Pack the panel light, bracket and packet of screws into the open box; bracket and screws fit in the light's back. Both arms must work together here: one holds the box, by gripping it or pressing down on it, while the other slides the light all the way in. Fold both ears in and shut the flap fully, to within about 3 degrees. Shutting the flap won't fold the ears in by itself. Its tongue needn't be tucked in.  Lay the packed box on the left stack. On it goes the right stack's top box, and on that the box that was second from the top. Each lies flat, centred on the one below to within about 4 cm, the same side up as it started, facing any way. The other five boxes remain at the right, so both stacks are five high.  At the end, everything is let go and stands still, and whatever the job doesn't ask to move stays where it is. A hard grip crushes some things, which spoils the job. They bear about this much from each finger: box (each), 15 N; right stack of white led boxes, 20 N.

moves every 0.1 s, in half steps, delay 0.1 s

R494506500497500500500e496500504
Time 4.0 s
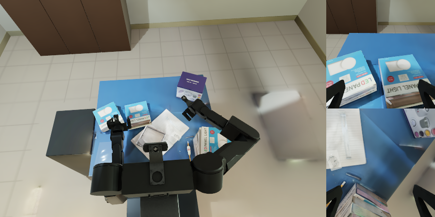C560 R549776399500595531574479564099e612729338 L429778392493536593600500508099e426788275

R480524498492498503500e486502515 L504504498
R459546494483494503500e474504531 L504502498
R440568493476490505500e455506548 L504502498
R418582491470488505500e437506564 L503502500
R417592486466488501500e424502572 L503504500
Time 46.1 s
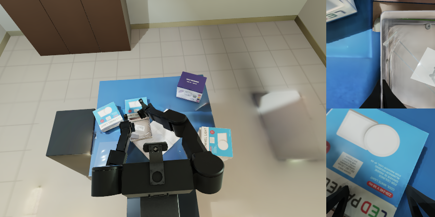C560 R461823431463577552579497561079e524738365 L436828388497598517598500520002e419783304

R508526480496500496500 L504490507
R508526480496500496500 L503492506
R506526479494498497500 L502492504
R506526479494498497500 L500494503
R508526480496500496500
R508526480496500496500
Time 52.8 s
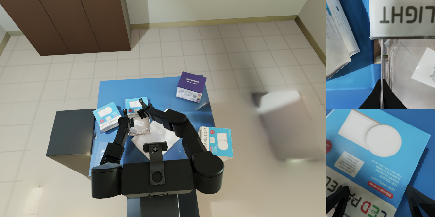C560 R462823431463577552579497561079e524738365 L432830401496597525599500513003e413777314

R512528481494500495500 L488498539507498501497
R509526481494500497500 L494498527
R508526480494500497500 L498496511
R509526481494500497500 L500496506
R509526481494500497500 L500496506
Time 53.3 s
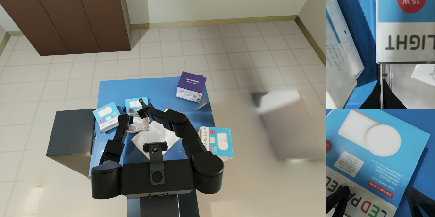C560 R462823431463577552579497561079e524738365 L431830406495596527599501514003e413775318

R509526481496500496500 L500496506
R508526480494500497500 L502496504
R508526480494500497500 L502496504
R509526481494500497500 L502496504
R508526480494500497500 L502496504
R509526481496500496500 L500496503
R508526480494500497500 L500496503
R508526480494500497500
R509526481496500496500
R509526481496500496500
R508522483496500496460
R507520484494500497460
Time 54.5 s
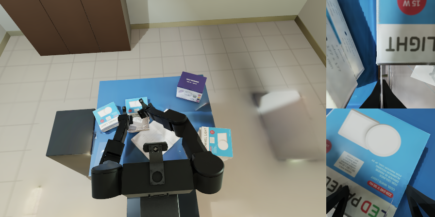C560 R461823430463577552579497561073e524738365 L431830406496596528599500515002e413775318

R508508497497500497460
R516494512501504496460
R528468520503504494471
R532442524504498496487
R540410521500482497500 L497488500
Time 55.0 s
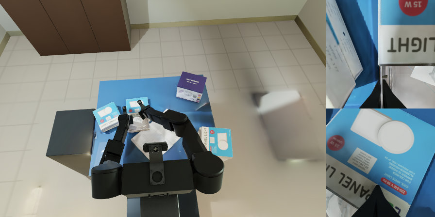C560 R463823427463580548577498564000e529735367 L431830406496596528599500514002e413775318

R532378519500470497500 L500476500
R529354510500456497500 L503452503506500500498
R537358496496450496500 L503432508510502501498
R545374496497454494500 L500414508511504502498
R544388503500460494500 L497408506511502502498
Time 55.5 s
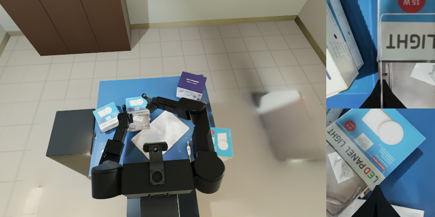C560 R476799425455586526551501586000e548719374 L432820405496596527599499515002e412775318

R523414505501472499500 L497406506513502501498
R506432505504480501500 L497406506513502501498e466482504
R474460495506488508500 L477420495513496501498e457480496
R450474492510496515500 L463432487513494504498
R413484479512496525500 L449460466507486501498
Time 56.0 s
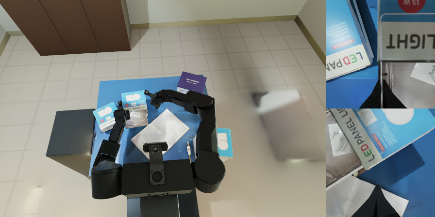C560 R479790424451585519538501593000e555710375 L428804404494594532598500519002e405772316

R383496458512492531500 L439482448504482501498
R360504442512490536500 L422500435501478501498e443492438
R338500430514488541500 L413502435501478501498e437484435
R341494436513488539500 L415494439503480503498
R352496444512490536500 L425496440503478500498
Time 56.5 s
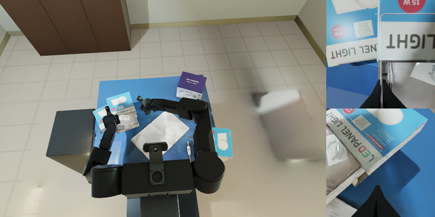C560 R455793415430566526536501593000e548720373 L410802392487594532593500537002e394770305

R369500467512496531500 L436504443501482499498
R388508485511500524500 L436510448499484499498e455476452
R407514506509500514500 L451518462499488499498e459474470
R420516518506500508500 L461520474496494504498
R437518529507502504500 L492534485494498497498
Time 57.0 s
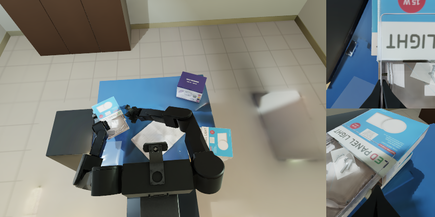C560 R428800407416548526531502595000e528732368 L393805380482594529585500552002e386767294

R465508525506504500500 L501530490494500497498
R486498517504504498500 L505518491e496496499
R489484509 L505508494e493494499
R489482509 L506502497
R488482507
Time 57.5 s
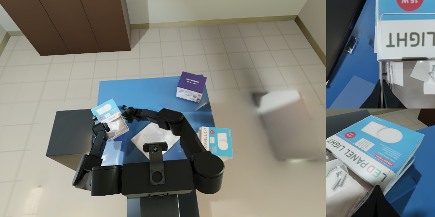C560 R424802409417548527532502595000e519734365 L394809379484595526585500552002e385767293

R489482509 L499496499
R490484507
R489486500
R489486500 L504498501
R489488500
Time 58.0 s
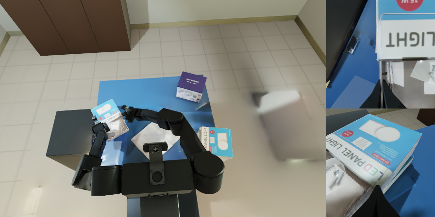C560 R425802410417548528532501595000e519734365 L393809379484595527585500552002e385766293

R492490500
R497494503
R503498503
hold
hold
R503500503
R504500504
R503500503
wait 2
R503500503500504500500 L504500498
R503500503500508500500 L508498497
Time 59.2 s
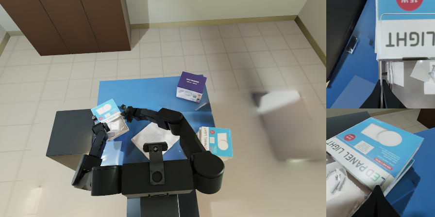C560 R423801410417548529533500595000e518733365 L394809379484595527585500552002e385766293

R500500494499514499500 L518500495
R507504498497522497500 L525502494e492492506
R510508493493518499500 L521512492e490488507
R511512491493516499500 L514516497497504500498
R510520490496510499500 L497510503
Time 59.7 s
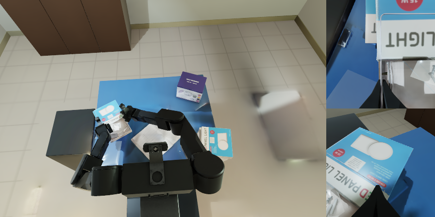C560 R423798413422548541545497589000e519734366 L399810377485595526586499552002e384765294

R508528486494502500500 L494514503499498499498
R511542488494502500500 L496514502e492490509
R512550493496504499500 L494510500e488486510
R517554494496504496500 L490504499
R517552491 L491506497
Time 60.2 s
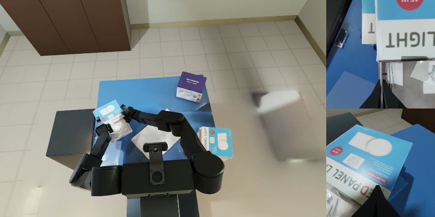C560 R425802413423548543548499588000e520736365 L399811378486595527586498551002e383764295

R509540487 L493506499
R508536486 L493506499e489486509
R502528483e502522489 L490504507e488484516
R502528483e502522489 L486502512
R502530483492502500500 L485504519
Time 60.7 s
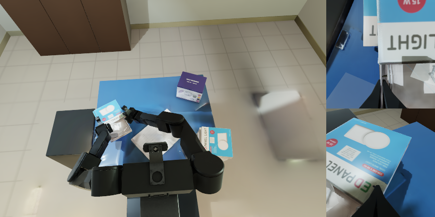C560 R426805413423548543548498588000e520738364 L398812379485595527586499551002e381762297

R504528484 L484502523
R504528484 L485502522
R504528484 L489504514
R504526484 L496504507e495490511
R504526484 L499504501e495490509
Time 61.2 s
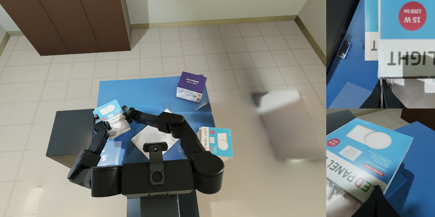C560 R426805413423547543548499588000e520739363 L395812383485595527586499551002e381761300

R504526484
R504524484
R504524484
R504524484
R504524484
R504524484
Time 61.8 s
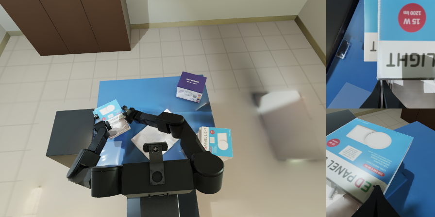C560 R426805413423547543548499588000e520739363 L395812383485595527586499552002e380760300

R504524484
R504524484
R504524484
R504524484
R504524484
R507526487 L497500503
R510526490 L495502506
R514528494 L495502509
R518528495 L493500507
R518528495 L496502504
R514528494
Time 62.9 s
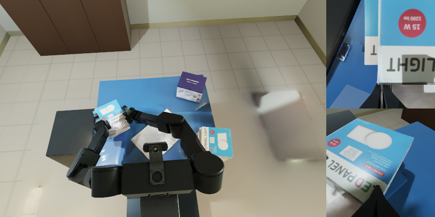C560 R426805413423547542547499588000e520739363 L395812384485595526586499552002e380760301

R511526491
R511526491
R512526493
R511526491
R511526491
R511526491
R511526491
R511526491
R511526491
R511526491
R511526491
R514528494 L499500499500500500514
R517530494 L499500499500500500512
R518528495 L501498499500500500510
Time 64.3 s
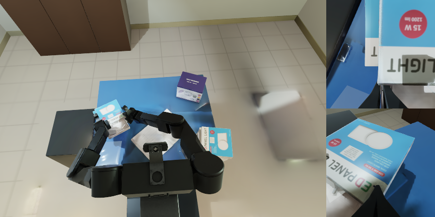C560 R426805413422547542547499588000e520739363 L394812385485595526585499552008e380759302

R515528495 L506492500
R515528495 L508470497
R515528495 L513450495e478472506
R517528494 L534444493523514508500e481486477
R517528494 L553448487543524516500
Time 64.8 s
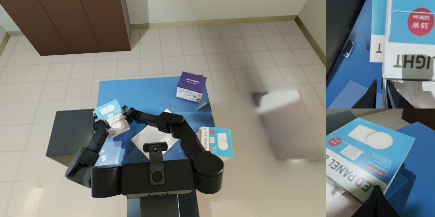C560 R426805413422547542547499588000e520739363 L393808384483595527584499554013e379759300

R517528494 L593478459552532518500
R515528495 L613498444556534517500
R515528495 L627498446560536515500
R515528495 L617492448561534516500
R515528495 L600504452549530513500
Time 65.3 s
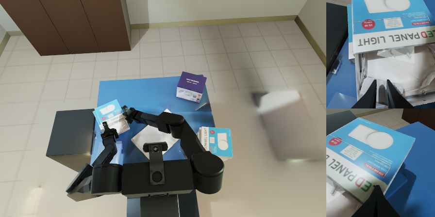C560 R426805413422547542547499588000e520739363 L410802379476562575595498531013e383766282

R515528495 L585522453537524510500
R515528495 L552540474520514505500
R515528495 L521568484
R515528495 L493550510
R515528495e510518493 L484530529
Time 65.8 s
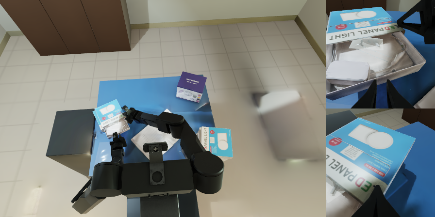C560 R426805413422547542547499588000e520739363 L422809374484541590598500517013e390771271

R515528495e510520493 L478502550e504506528
R518528495496504496500 L472488562e502504532
R518528495 L468488560
R515528492 L471494558
R515528492 L472494550
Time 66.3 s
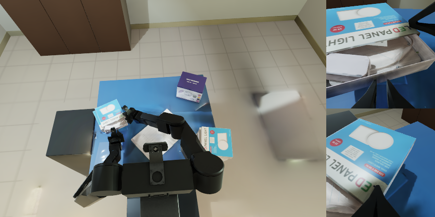C560 R426805413422547542547500588000e521740363 L415812387485542589599500517013e390772279

R517528494 L473494546
R515528492 L479496537
R517528494 L481496535
R515528492 L487494526
R517528494 L491492519
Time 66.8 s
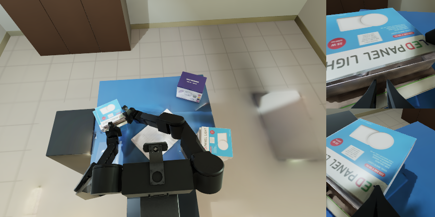C560 R426805413422547542548500588000e521740363 L410812396484542589599500517013e389771285

R517528494 L497494509
R517528494 L502494504
R517528494 L503494503
R517528494 L504492501
R517528494 L504492501
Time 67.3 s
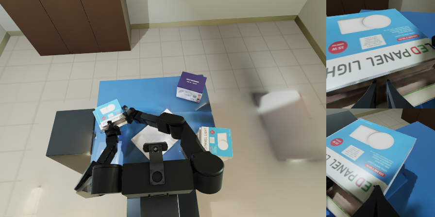C560 R426805413422547542548500588000e521740363 L409812397484542589598500518013e389771287

R517528494 L506492503
R517528494 L504492501
R517528494 L504494501
R517528494 L503496500
R517526494 L503496500
R517528494 L503496500
R517528494
R517526494
R517528494
R517528494
R517526494 L512500484501502501500
R517528494 L525500471
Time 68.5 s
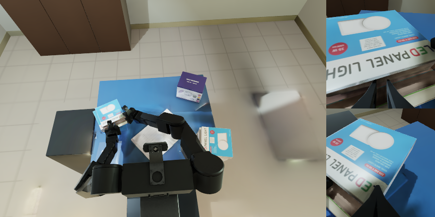C560 R426805413422547542548500588000e521740363 L409811397484542590598499517013e389771286

R517528494 L544508445499506501500
R517528494 L554516430496510502500
R517528494 L548536446497510500500
R517528494 L527548471
R517528494 L503548497
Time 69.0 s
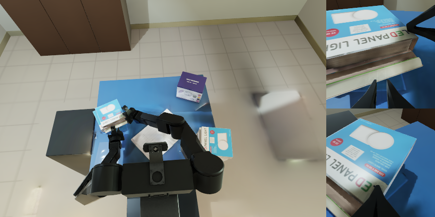C560 R426805413422547542548500588000e521740363 L417812388488540591599498513013e390772280

R517526494 L495550506493500502500
R517528494 L489528517
R517528494 L487508526
R517526494 L492490520
R517528494 L495474517
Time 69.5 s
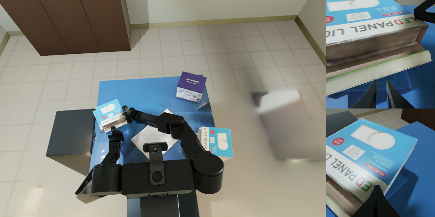C560 R426805413422547542548500588000e521740363 L415819389489543590599499513013e391773281

R517528494 L498462517e499498504
R517528494 L498454520507500501500e496496504
R515528492 L491450527509500503500
R515528492 L491454533506502503500
R515528492 L484466532
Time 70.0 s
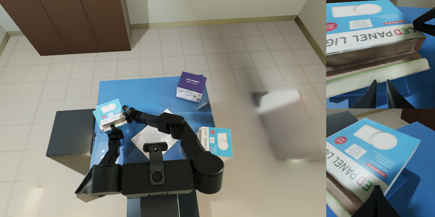C560 R426805413423547543548500588000e521740363 L415814391489544589599498514013e390772283

R517528491 L484472532506500503500
R517528491 L485478533506500503500
R517528491 L484488529
R517528491 L485504513
R517528491 L485514505
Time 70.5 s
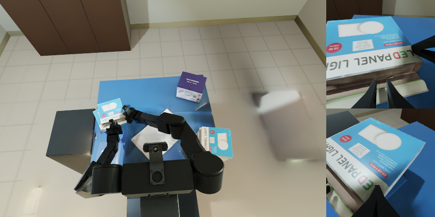C560 R426805413423547543548500588000e521740363 L414808398490540591599498512013e389771286

R517528491 L493508490
R517528491 L504502479
R515528492 L509500470
R515528492 L516504463
R515528492 L509504476
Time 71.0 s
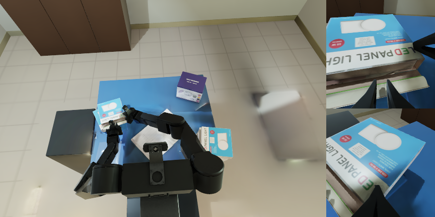C560 R426805413423547543548500588000e521740363 L414808395488541590599498514013e389771285

R515528492 L504504487
R515528492 L500504494
R517528491 L498504493
R515528492 L497504494
R515528492 L498504493
R515528492 L500506494
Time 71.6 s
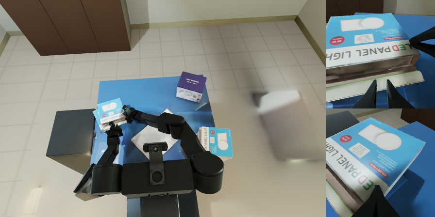C560 R426805413423547543548500588000e521740363 L415808393488541590599498513013e389771284

R515528492 L501506496
R515528492
R515528492
R515528492
R515528492
R517528491
R517528494 L504504490500508500492
R518528495 L511508480500516500492
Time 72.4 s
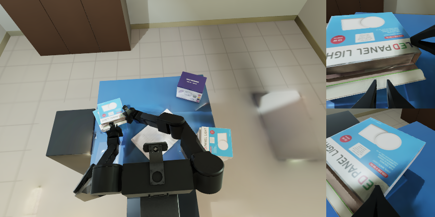C560 R426805413423547543548500588000e521740363 L415808393490541591599499511009e388770282

R518528495 L509520470497520500500
R518528495 L513528471499522499505
R518528495 L507544484499512499505
R518528495 L497560494496502499505
R518528495 L488556510494498500505
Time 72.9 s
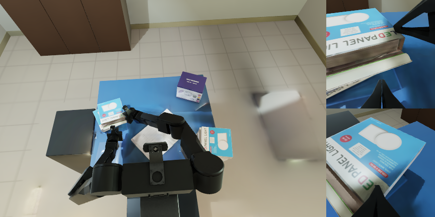C560 R426805413422547543548500588000e521740363 L418813388503539592600501497000e385768280

R518528495 L491538524496498499505
R517528494 L493508540500498497505
R518528495 L490492546501496496505
R518528495 L495480531501498496505
R518528495 L498472520501498496505
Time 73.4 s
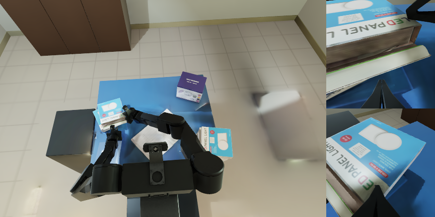C560 R426805413422547542548500588000e521740363 L415818393502542591600501497000e386768284

R518528495 L499464516501498496505
R517528494 L502454521503500497505
R517528494 L494450530506500497505
R518528495 L488450539507498498505
R518528495 L487460543506498497505
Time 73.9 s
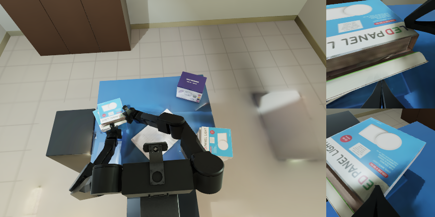C560 R426805413422547542548500588000e521740363 L415814395502544590600501497000e385767286

R518528495 L489466541506498497505
R518528495 L486476536504498498505
R518528495 L485484530503498500505
R517528494 L487490523501498499505
R518528495 L489492517501498499505
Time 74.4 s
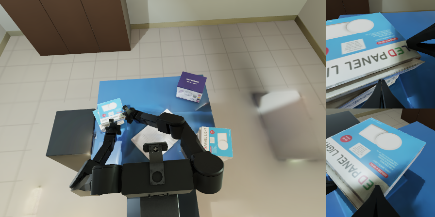C560 R426805413422547542548500588000e521740363 L415810400503542591600500496000e384767288

R518528495 L497490497501498499505e504506490
R518528495 L501488482501496499505e502506477
R518528495 L506490470501496499505
R518528495 L519490468500502497505
R518528495 L515488487503502497505
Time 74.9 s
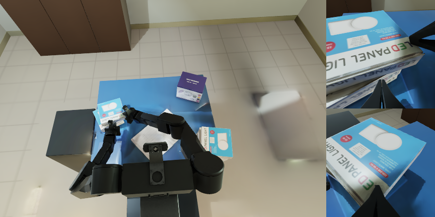C560 R426805413422547542548500588000e521740363 L415810395502543590600500498000e384767285

R518528495 L503488500504502498505
R518528495 L497490506503500500505
R518528495 L496494504500498500505
R518528495 L496492504500498500505
R518528495 L499490504501500499505
